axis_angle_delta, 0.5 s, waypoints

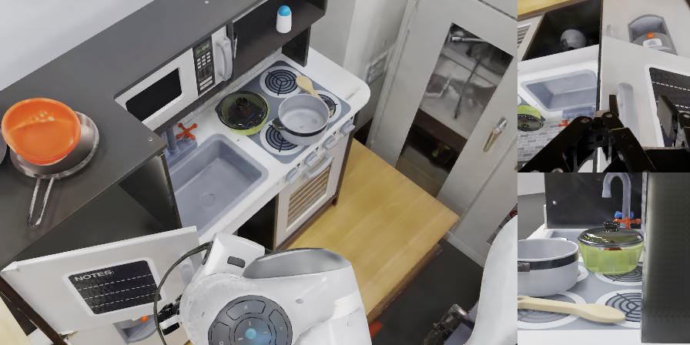R 501 301 276, 48 -13 -86, 25 97 -1, 42. Camera 226 446 1031, 40 -40 -82, -71 -71 0

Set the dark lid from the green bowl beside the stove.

position: 1.0 0.5 10.9; rotation: 0.12 0.73 0.67 16.3; gripper: 0.6
